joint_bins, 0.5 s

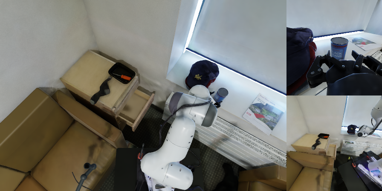R joints -21 41 -9 -117 -141 126 -10, 548 -451 119, 46 -86 -24, -88 -47 0, 89. Camera -82 108 1365, 46 1 -89, 1 -100 0

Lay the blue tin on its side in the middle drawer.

123 138 128 144 126 134 126 254
